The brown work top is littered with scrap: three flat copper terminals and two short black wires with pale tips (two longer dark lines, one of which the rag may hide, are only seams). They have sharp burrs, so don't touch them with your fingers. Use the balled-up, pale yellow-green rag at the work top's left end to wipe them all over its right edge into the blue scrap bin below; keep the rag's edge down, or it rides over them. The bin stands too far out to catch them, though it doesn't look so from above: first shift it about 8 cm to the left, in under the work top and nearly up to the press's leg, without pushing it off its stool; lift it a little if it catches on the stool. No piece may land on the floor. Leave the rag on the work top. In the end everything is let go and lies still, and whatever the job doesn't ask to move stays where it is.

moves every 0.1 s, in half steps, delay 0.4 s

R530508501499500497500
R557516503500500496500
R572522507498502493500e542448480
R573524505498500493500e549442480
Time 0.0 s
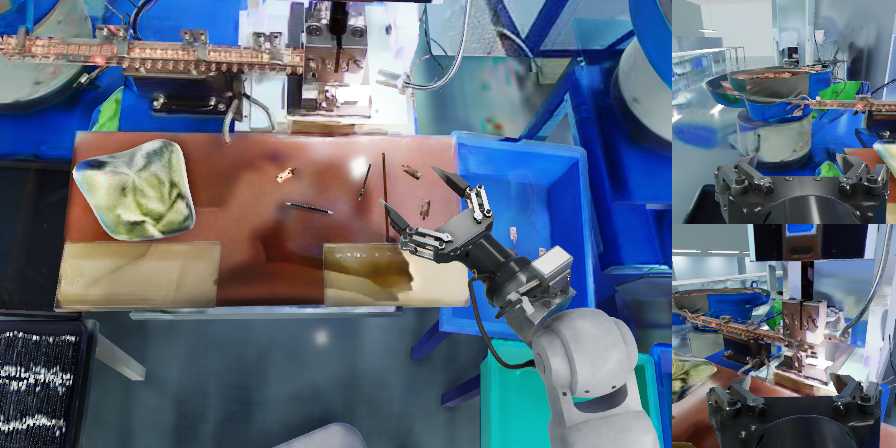C567 R535674337445522581583502556088e599688196 L377674308494527596600497507088e399684150

R576528504497500490500
R576526504497502492500
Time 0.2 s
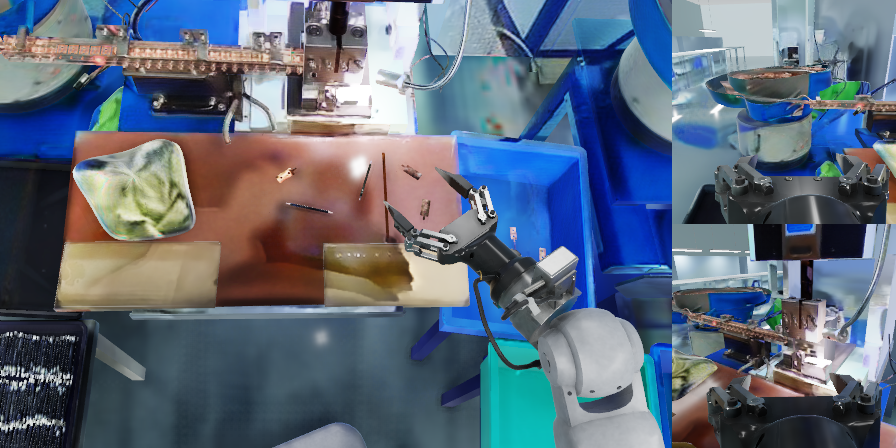C567 R538675337444522580582501557088e600686195 L377674308494527596600497507088e399684150

R573522505498502493500
R573522505498502493500e524462492
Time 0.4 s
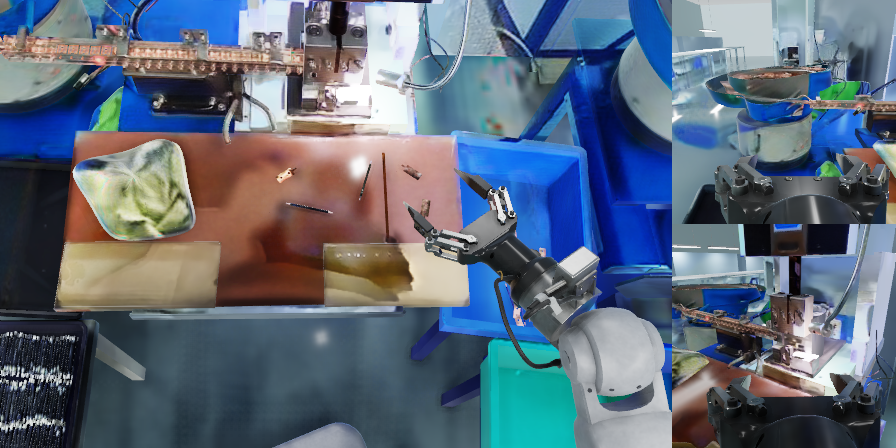C567 R544676337445523580582500557088e604682193 L377674308494527596600497507088e399684150

R573522505498500493500e526462495
R571526505498500493500
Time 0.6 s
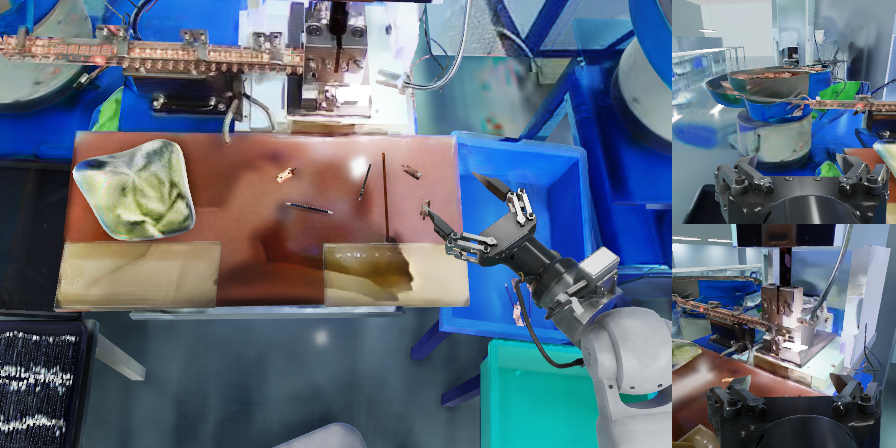C567 R552679337445526580582498557088e607678192 L377674308494527596600497507088e399684150

R574530508498502493500
R566528507498502493500
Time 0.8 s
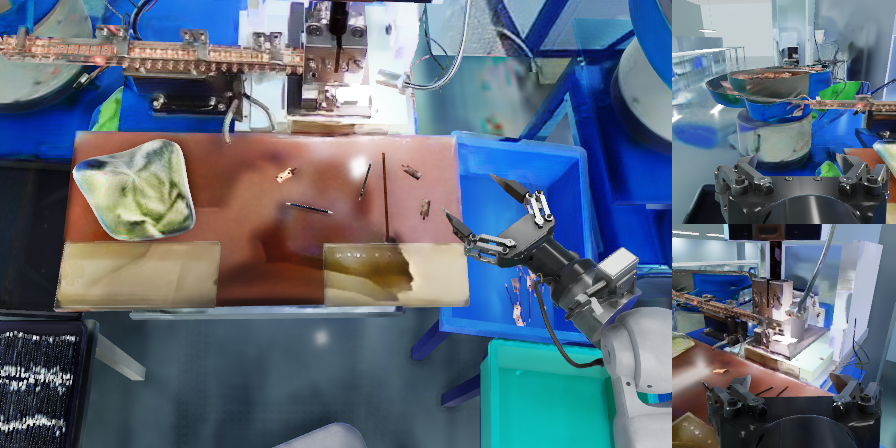C567 R559681338446527580582496557088e609675191 L377674308494527596600497507088e399684150

R564530506497500492500
R564536506497500492500
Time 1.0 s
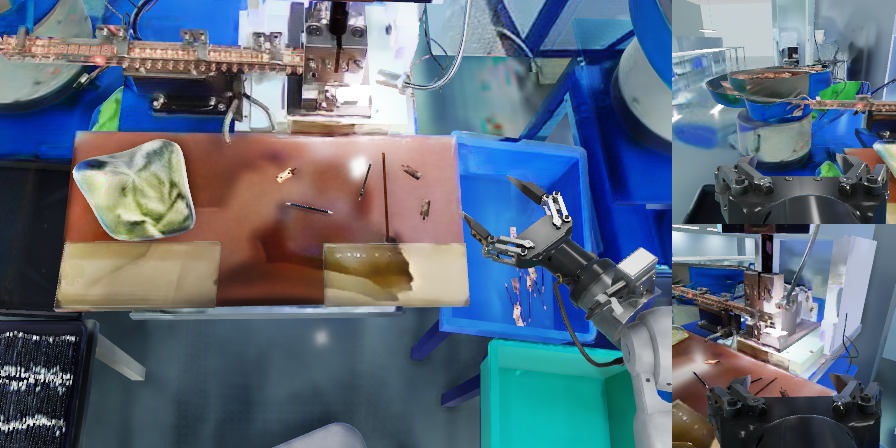C567 R565683338446528579582494557088e611672190 L377674308494527596600497507088e399684150

R555530507497502492500
R549538506496502494489
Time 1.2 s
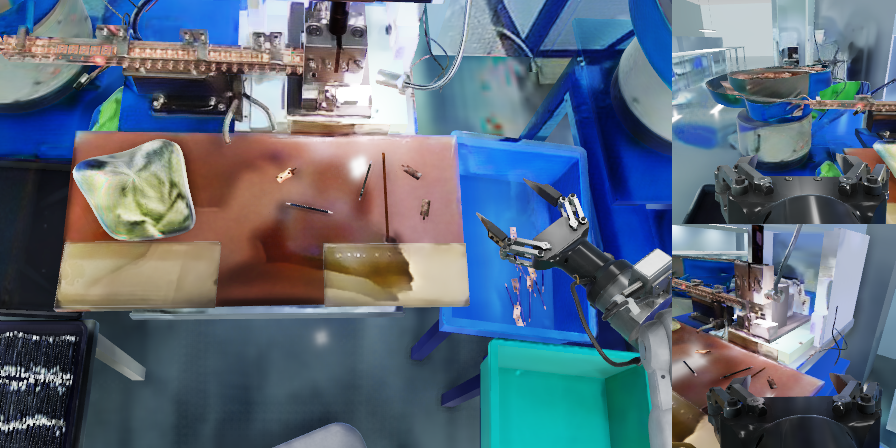C567 R572686339447530579582493557088e612671191 L377674308494527596600497507088e399684150

R549546511497500492489
R539542509496500494493
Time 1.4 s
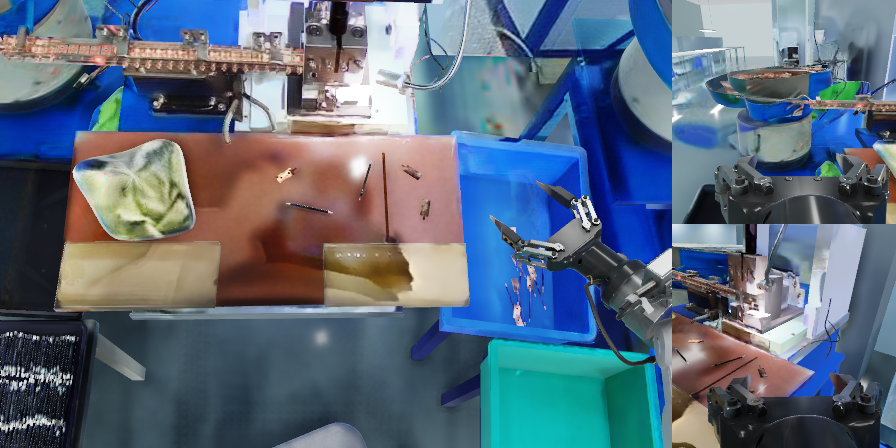C567 R576688339447532579581492558088e613670191 L377674308494527596600497507088e399684150

R527546508496500494473
R522560511494498493474
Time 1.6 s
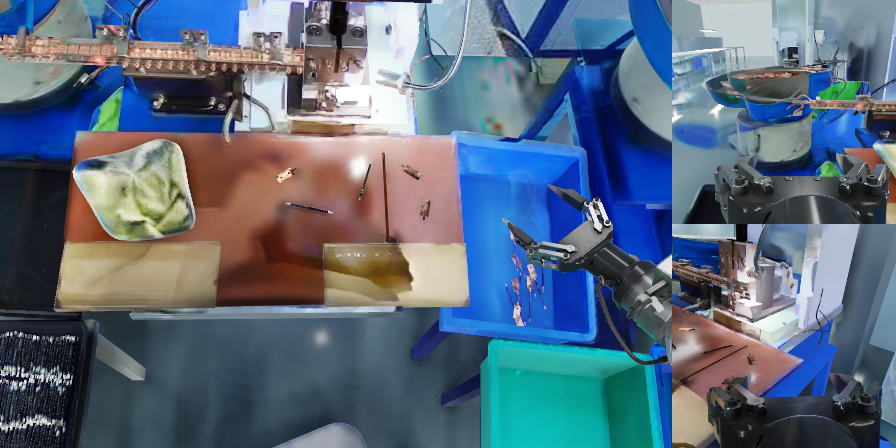C567 R583692340449534579581490557086e615668192 L377674308494527596600497507088e399684150

R520554510493500495481
R510554513494500493470
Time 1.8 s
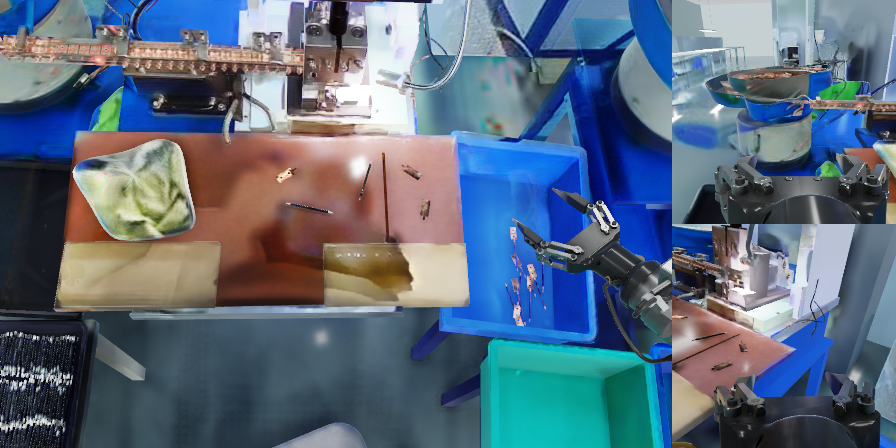C567 R588697341450536578581488557078e616667194 L377674308494527596600497507088e399684150

R500564515494498493473
R497566514493498495482
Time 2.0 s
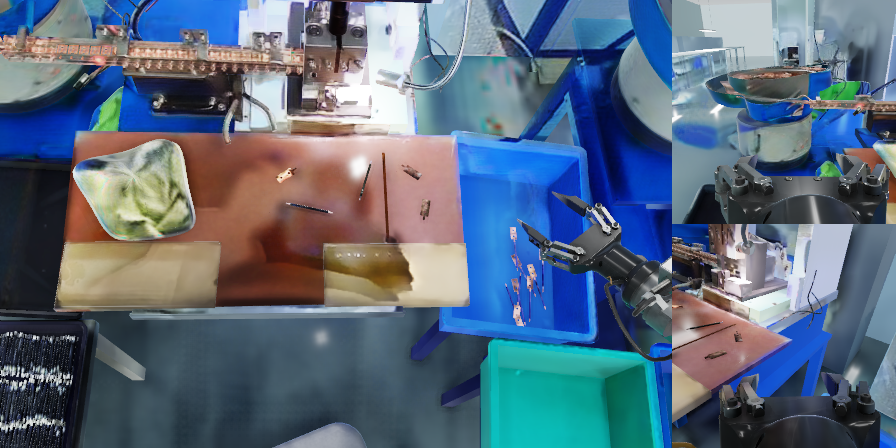C567 R590702341450539578580487558063e617667195 L377674308494527596600497507088e399684150

R501540509
R500532506497500497474
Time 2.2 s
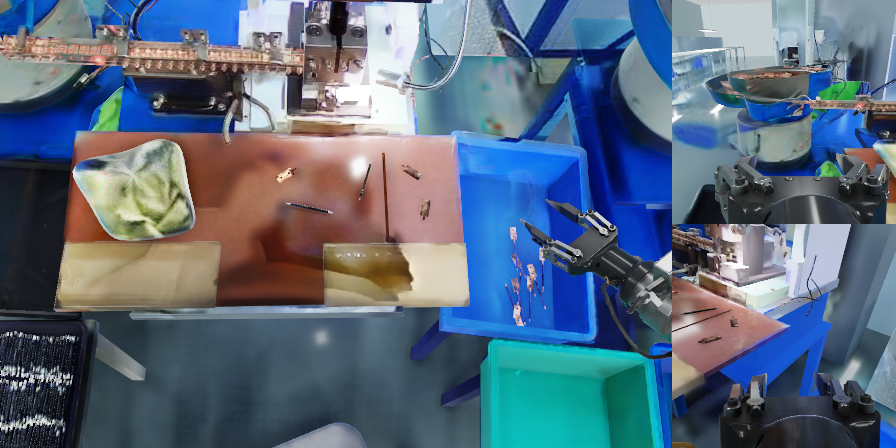C567 R592707342451542577580487558048e618667198 L377674308494527596600497507088e399684150

R501532509498500495474
R499532508497500497484
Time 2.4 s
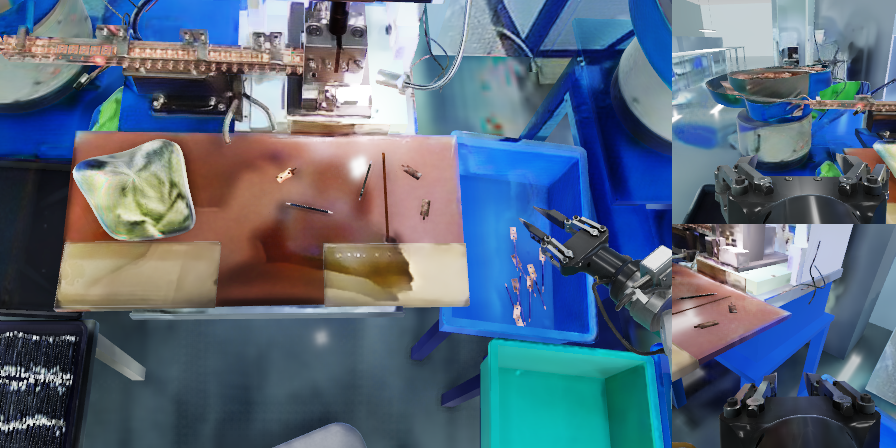C567 R592714344451544575579486559028e618667200 L377674308494527596600497507088e399684150

R500526506
R500522506496500499500
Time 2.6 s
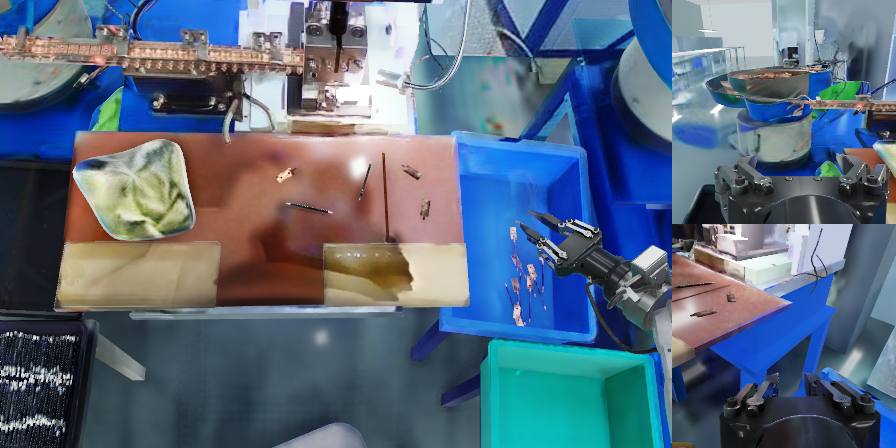C567 R592718344452546575579486559021e619668201 L377674308494527596600497507088e399684150

R500518504
R500514504
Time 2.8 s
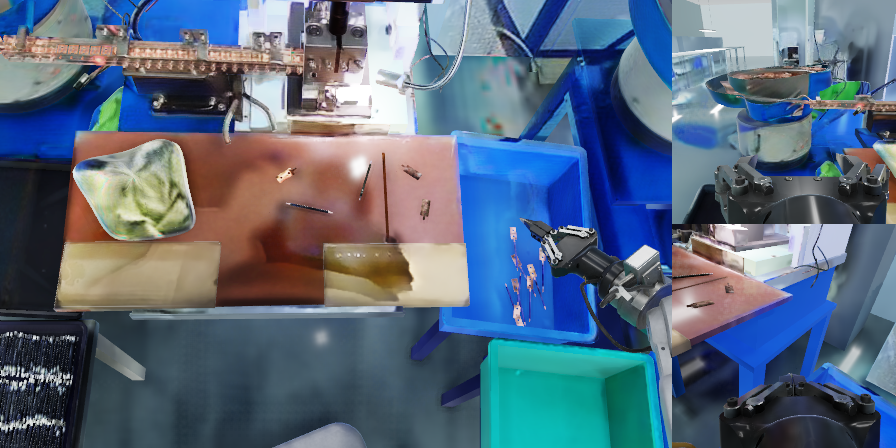C567 R592721345453547574579486559000e619668203 L377674308494527596600497507088e399684150

R499516502499500497500
R499516504
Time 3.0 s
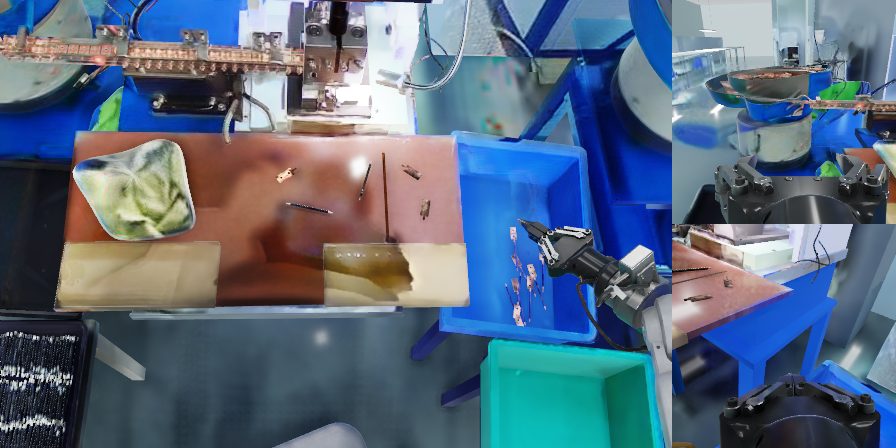C567 R592724346453548574579486560000e619668204 L377674308494527596600497507088e399684150

R498512506
R500508504
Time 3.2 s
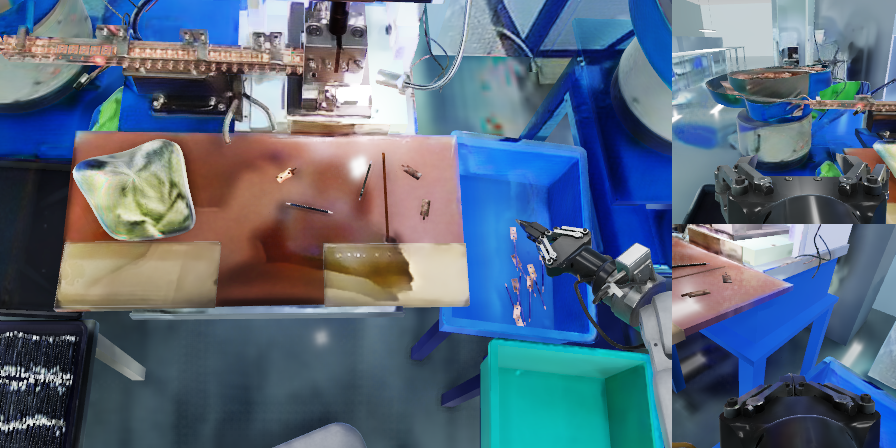C567 R592725346453549573579486560000e619668205 L377674308494527596600497507088e399684150

hold
hold
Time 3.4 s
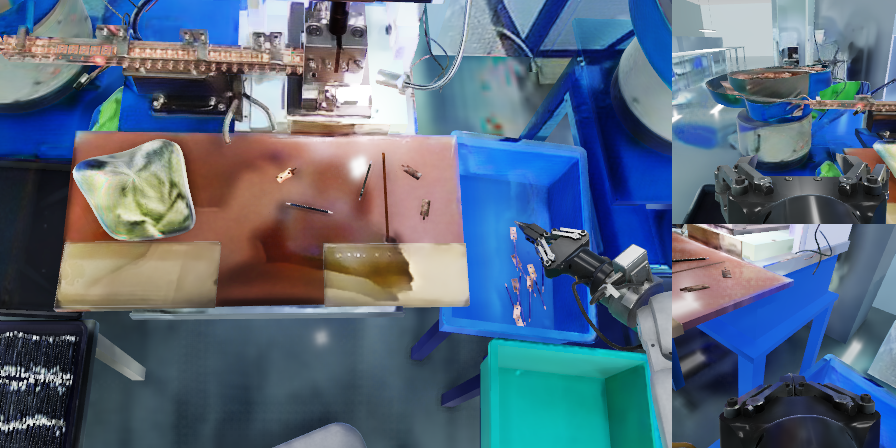C567 R592727346453550573579486560000e619669205 L377674308494527596600497507088e399684150

hold
hold
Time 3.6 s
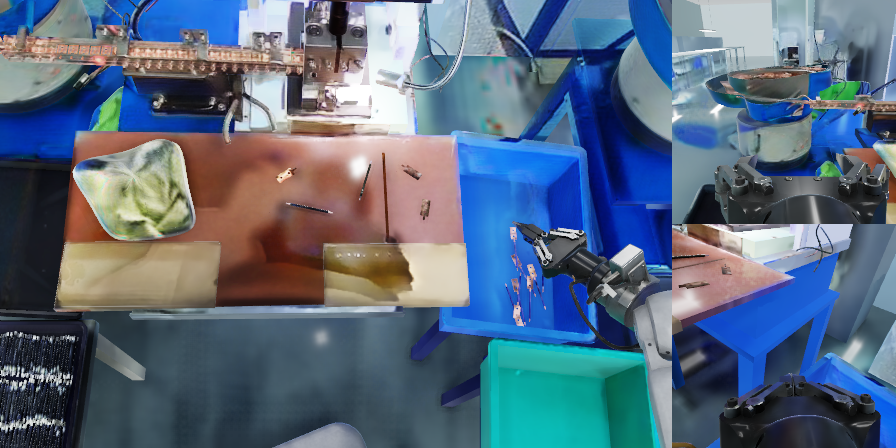C567 R592728346453550573579486560000e619669205 L377674308494527596600497507088e399684150

R501528509499498497500
R500558517
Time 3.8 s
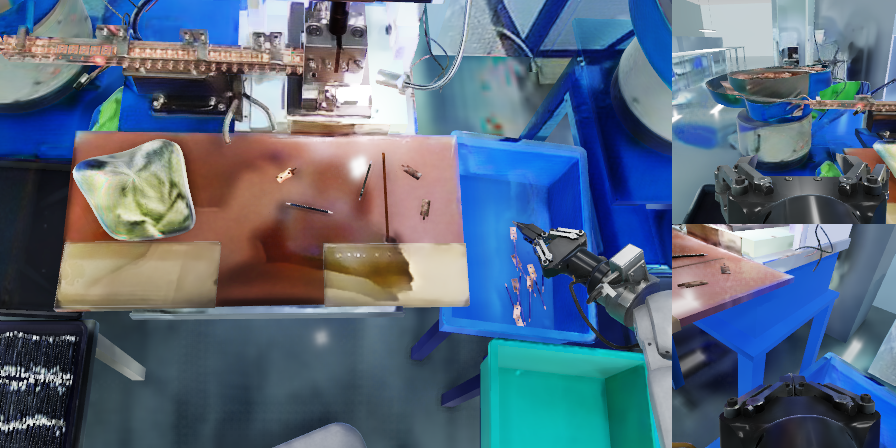C567 R592728347454550573579486560000e619669206 L377674308494527596600497507088e399684150

R500572522496500499500
R503550514
R502546516
R503560520496500499500
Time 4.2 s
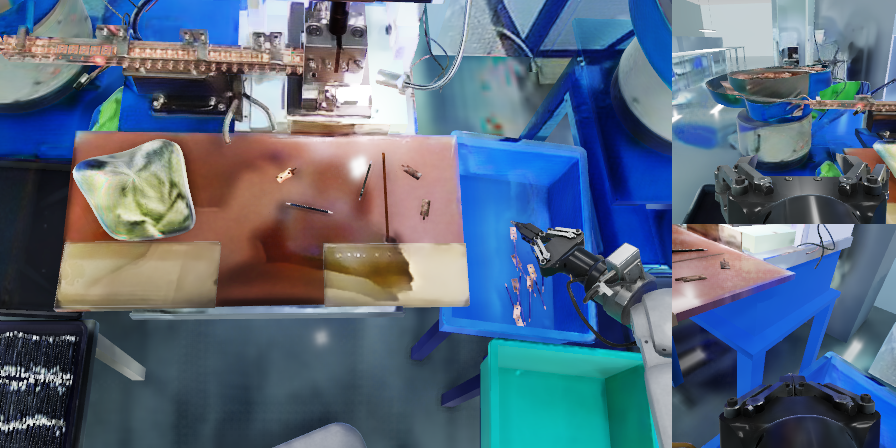C567 R592732348453550573578485561000e619670208 L377674308494527596600497507088e399684150

R501574520
R504546517
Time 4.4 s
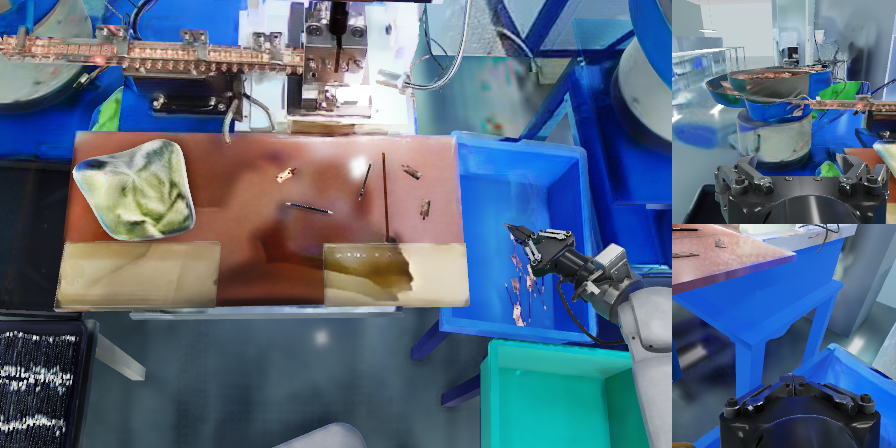C567 R591738350453551572578485561000e619672211 L377674308494527596600497507088e399684150

R502550512
R500562517498502499500
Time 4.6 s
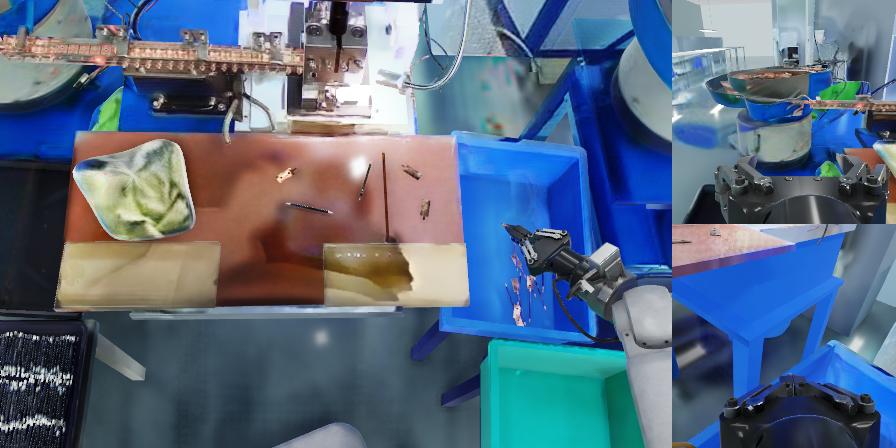C567 R591743351454552572578485561000e618674214 L377674308494527596600497507088e399684150

R498576516
R500550511
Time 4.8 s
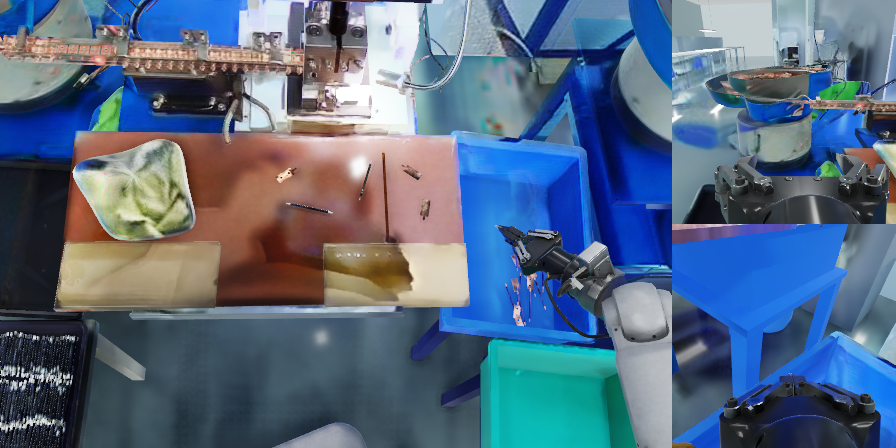C567 R591749354454553571578486561000e617676218 L377674308494527596600497507088e399684150

R501552509498500499500
R497564512
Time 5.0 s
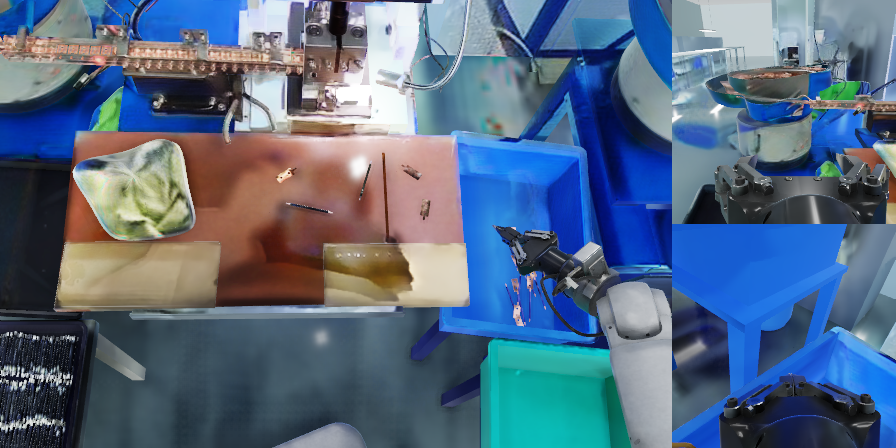C567 R591754355454553571578485561000e616678221 L377674308494527596600497507088e399684150

R494576510
R498554506
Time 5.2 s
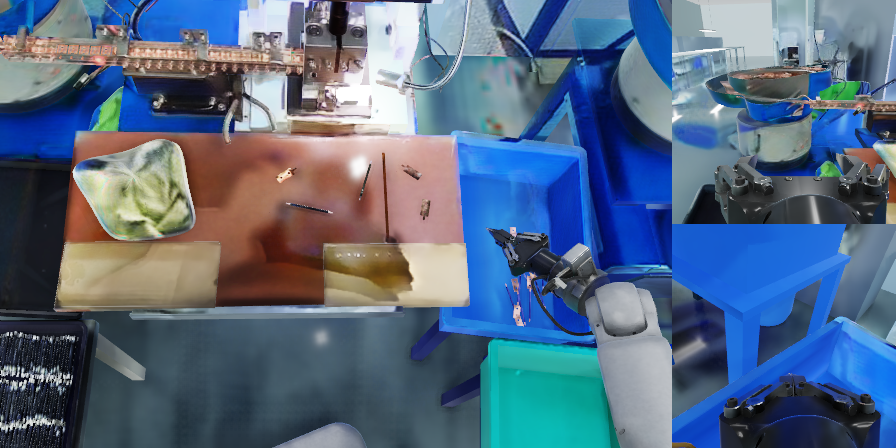C567 R591761357454554571578486561000e614681225 L377674308494527596600497507088e399684150

R496552505
R493564508
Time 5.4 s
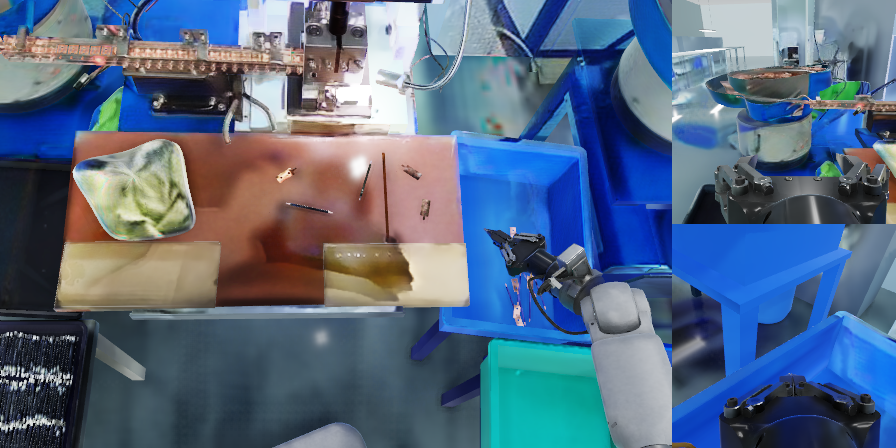C567 R591766358454554571577485561000e612683228 L377674308494527596600497507088e399684150

R487578506
R495554502
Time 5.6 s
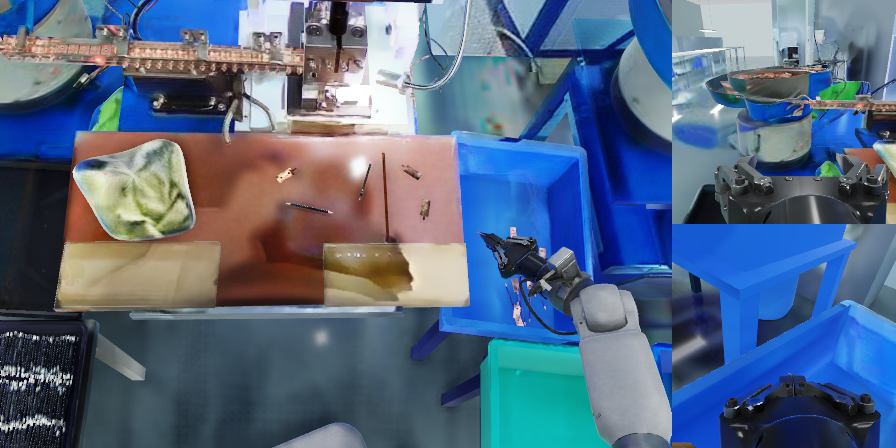C567 R590773359454554571577485562000e609686231 L377674308494527596600497507088e399684150

R484546502
R470550505
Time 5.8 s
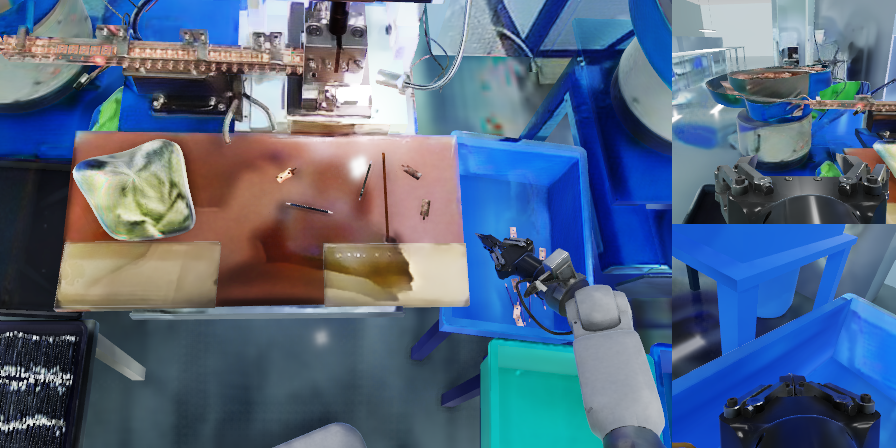C567 R590777360454554571577485562000e606688234 L377674308494527596600497507088e399684150

R452532501
R453506499
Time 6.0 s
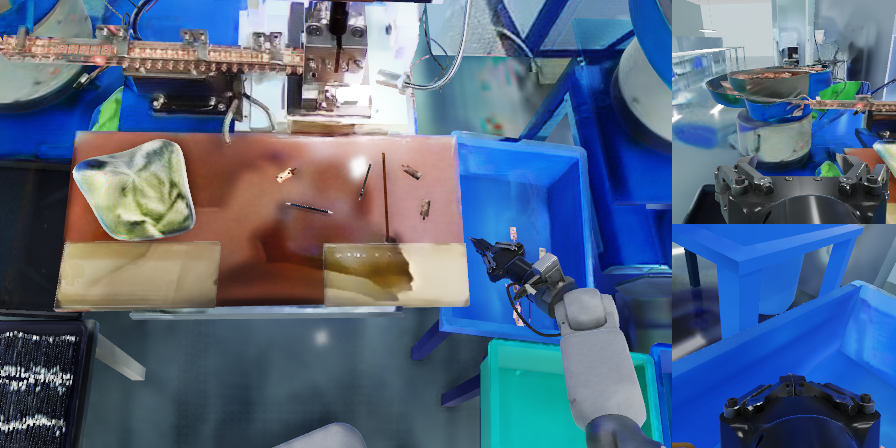C567 R589784361454554571577485562000e602691239 L377674308494527596600497507088e399684150

R453490499
R451488498
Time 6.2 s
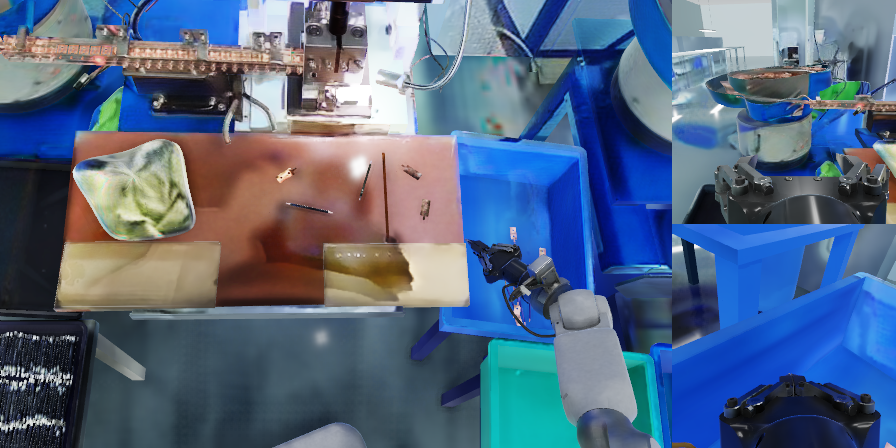C567 R587788362454554571577485561000e600692241 L377674308494527596600497507088e399684150

R449486497
R447486498
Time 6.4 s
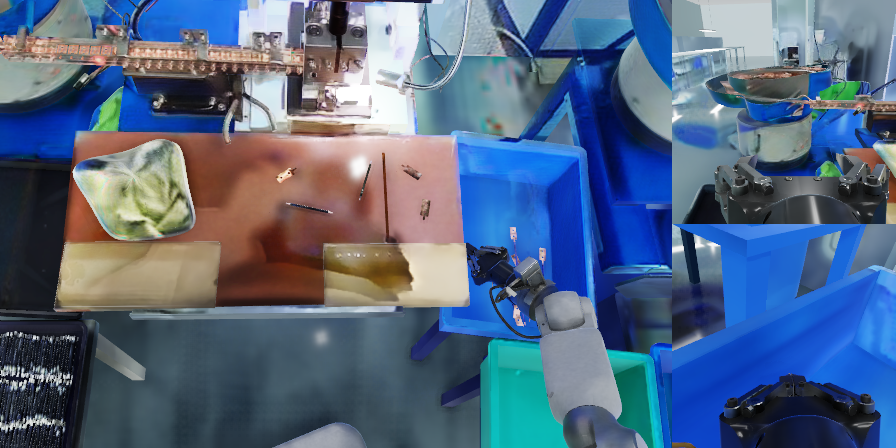C567 R583791362455554571578486561000e598694241 L377674308494527596600497507088e399684150

R449486499
R449486499
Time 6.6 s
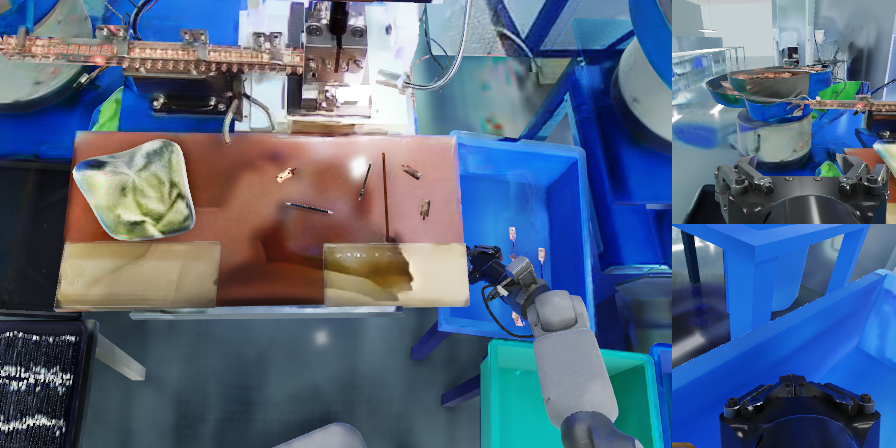C567 R579790362455555571578485561000e598694239 L377674308494527596600497507088e399684150

R451486500
R456488498
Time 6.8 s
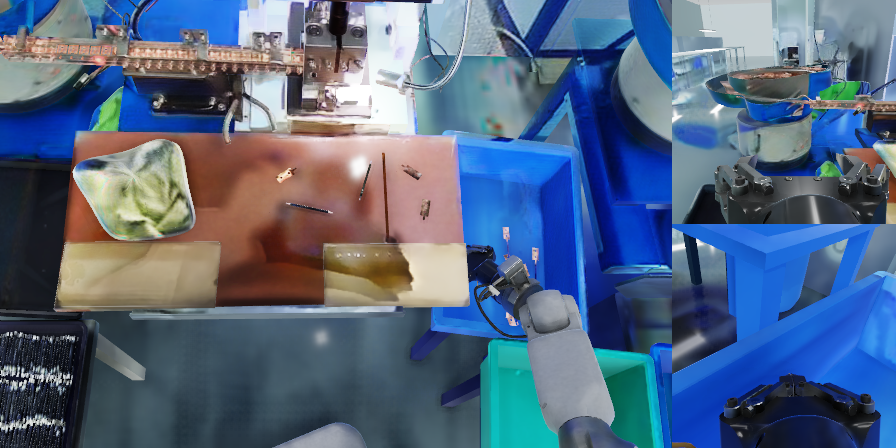C567 R575789362455555571578485561000e598695237 L377674308494527596600497507088e399684150

R464492499
R475496497
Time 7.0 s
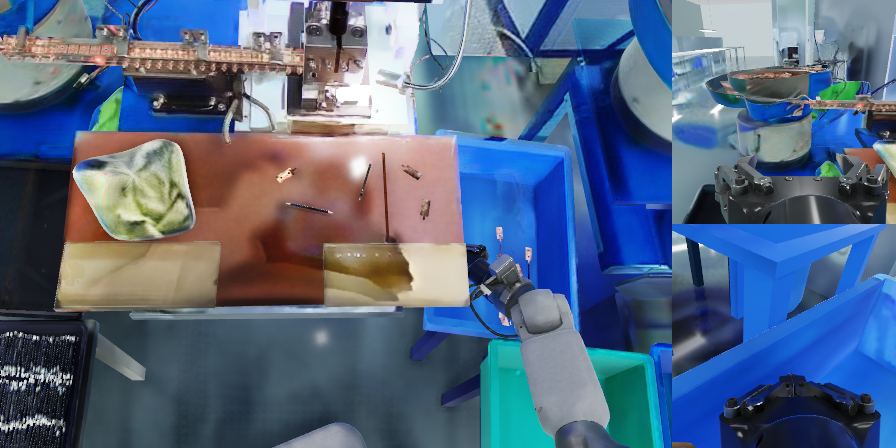C567 R571788362455555571578485561000e597695235 L377674308494527596600497507088e399684150

R478496496
R478498496
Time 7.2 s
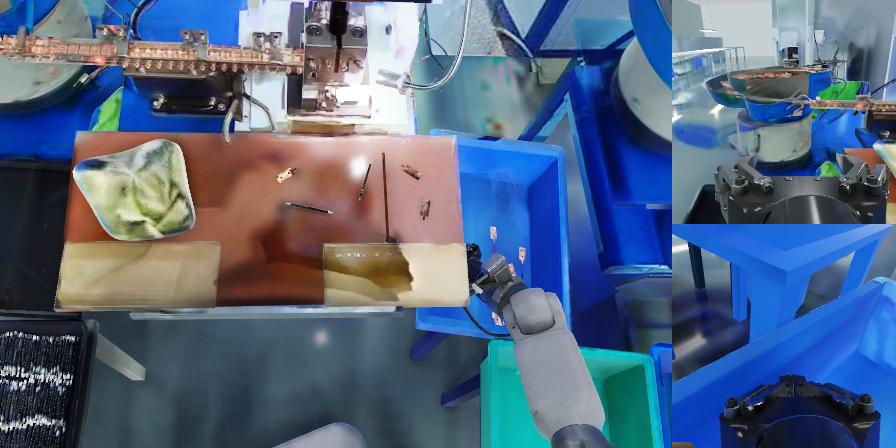C567 R567787362455555571578485561000e597696234 L377674308494527596600497507088e399684150

R474496496
R474496496
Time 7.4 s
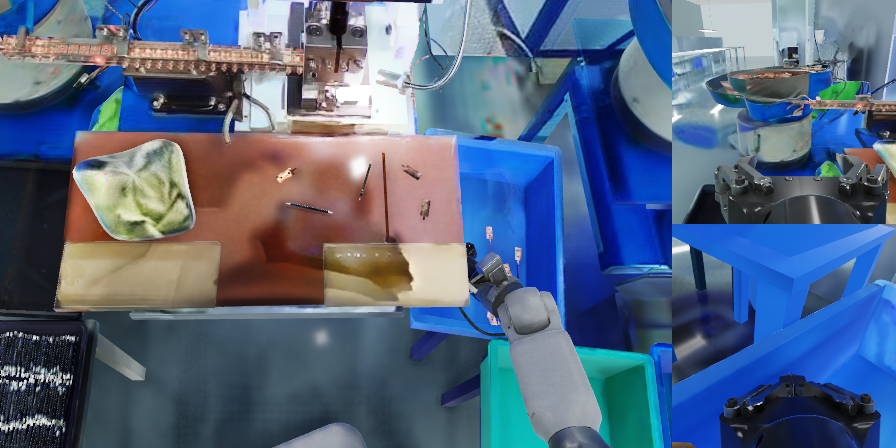C567 R565786362455554571578485561000e596696234 L377674308494527596600497507088e399684150

R474496496
R477498497
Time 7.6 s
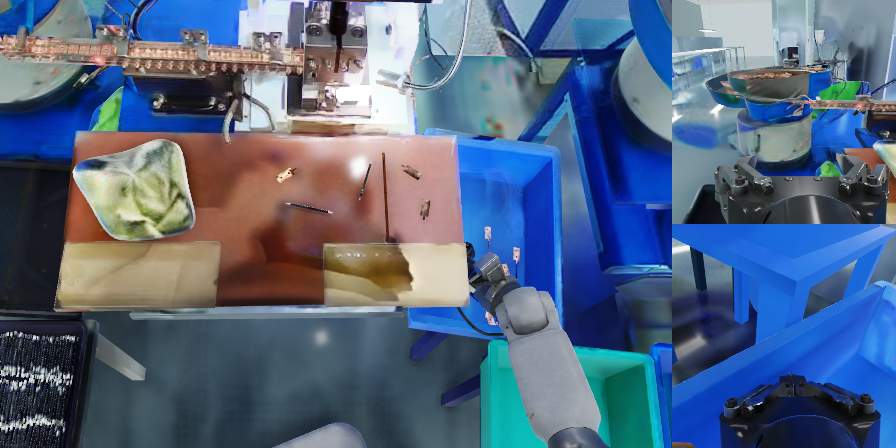C567 R565786362455554571578485561000e596696233 L377674308494527596600497507088e399684150

R483500495
R487500495
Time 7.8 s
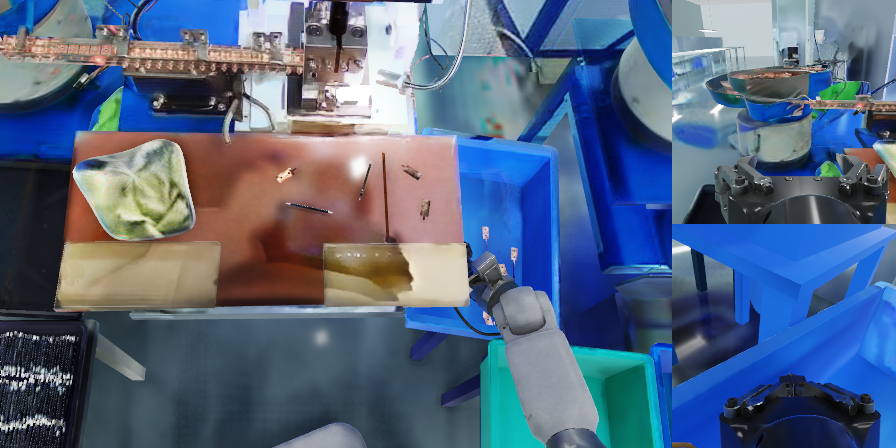C567 R563786362455554571578485561000e596696233 L377674308494527596600497507088e399684150

R489500496
R491502496
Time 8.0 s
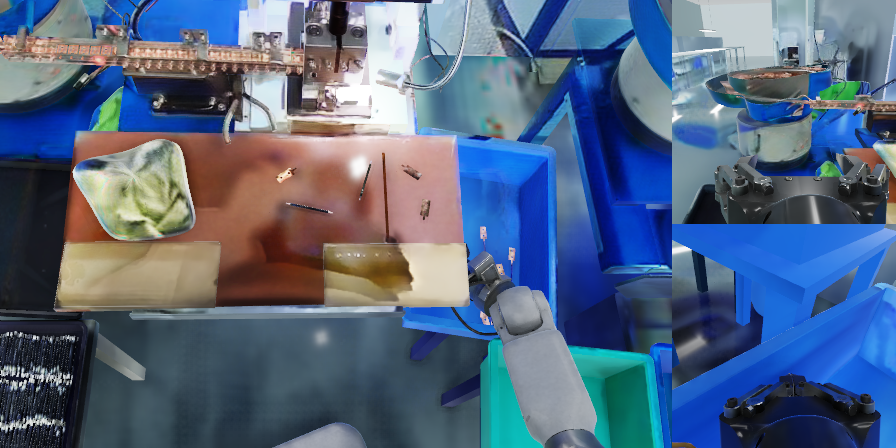C567 R562785362455554571578485561000e596696232 L377674308494527596600497507088e399684150

R491502496
R491502496
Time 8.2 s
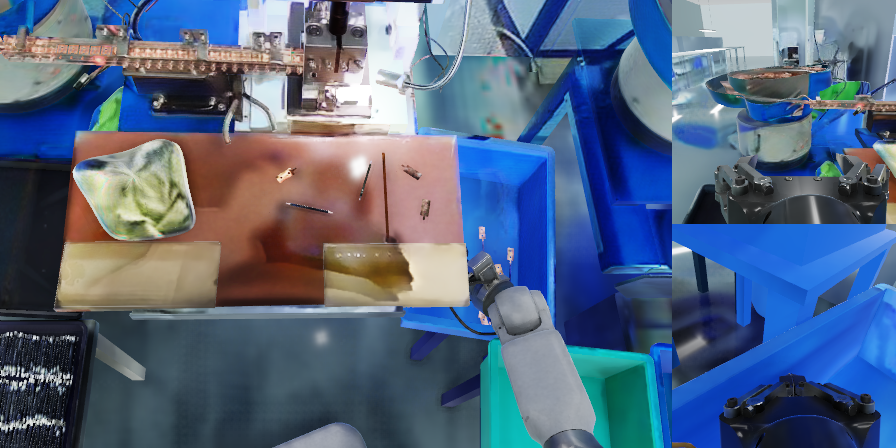C567 R561785362455554571578485561000e596697232 L377674308494527596600497507088e399684150

R491502496
R494500498
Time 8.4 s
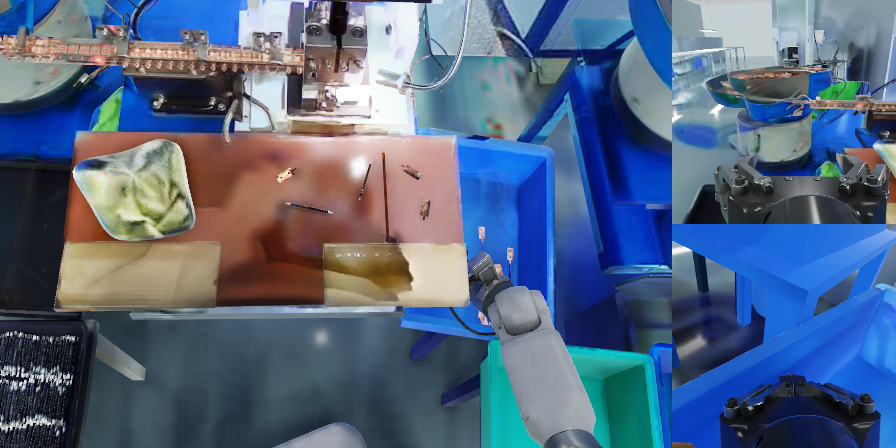C567 R561785362455554571578485561000e596697232 L377674308494527596600497507088e399684150

R496500499
hold
hold
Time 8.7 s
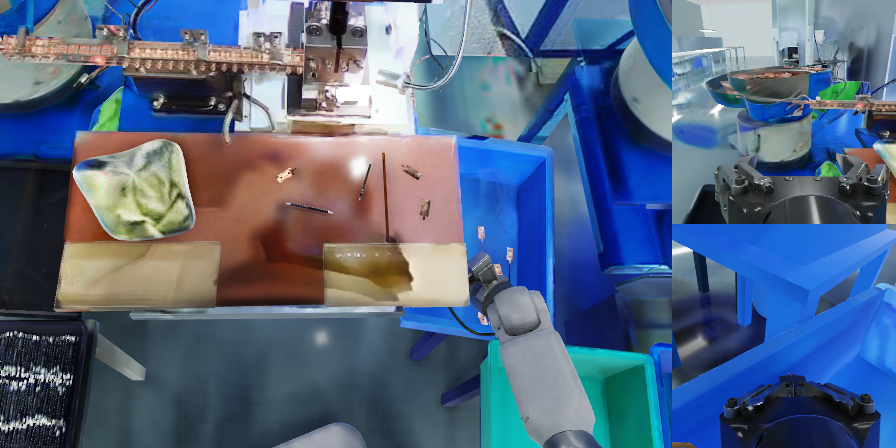C567 R560785362455554571578485561000e596697232 L377674308494527596600497507088e399684150

R526486495
R552472488499502502500
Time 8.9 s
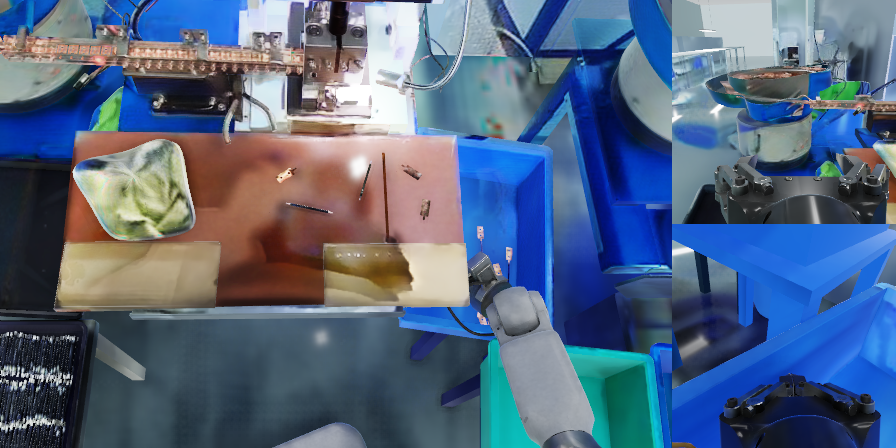C567 R560785361454554571578486561000e596697232 L377674308494527596600497507088e399684150

R576464492
R557474497
R561458494504502501500
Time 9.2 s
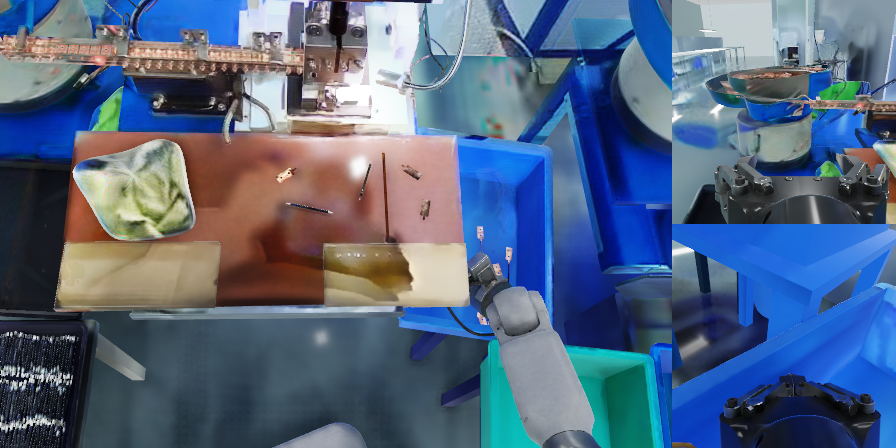C567 R560785361454554570578486562000e596696232 L377674308494527596600497507088e399684150

R573436488507502505500
R577414490507504505500
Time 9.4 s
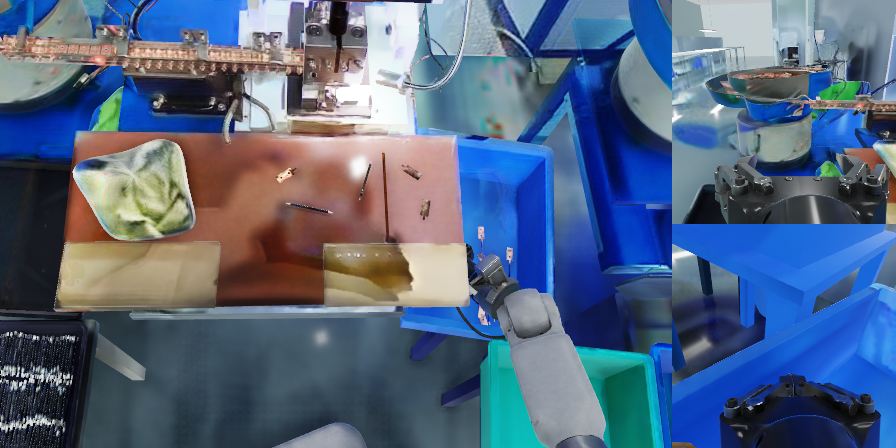C567 R564782359453554570578487562000e599695230 L377674308494527596600497507088e399684150

R551402490506504507500
R529388492506502507500
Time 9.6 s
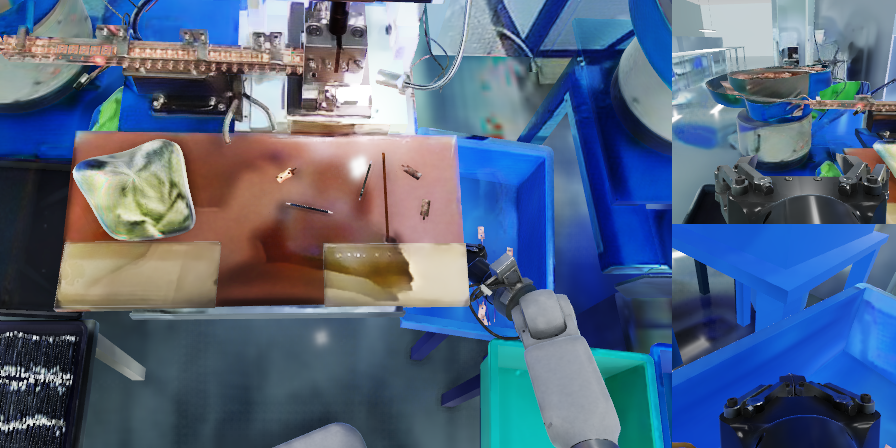C567 R569779358453553570578488561000e601693228 L377674308494527596600497507088e399684150

R517382494508502507500
R509376495510502508500
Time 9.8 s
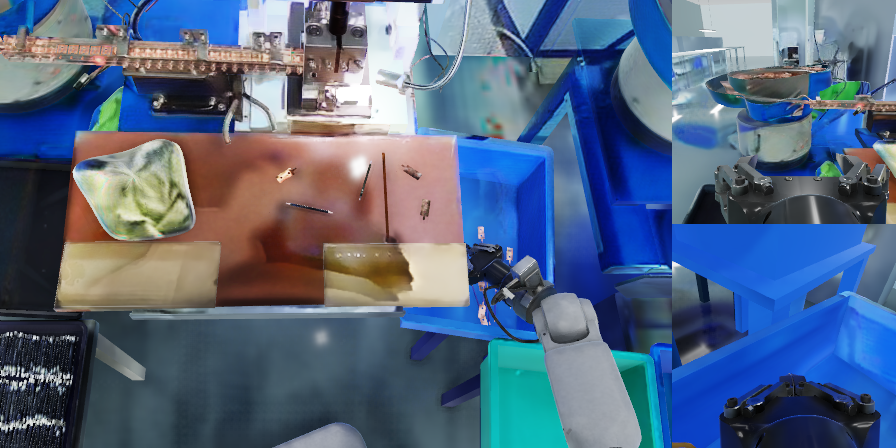C567 R576772357452551572579488561000e605690225 L377674308494527596600497507088e399684150

R509376495507500509500
R509374495507500509500
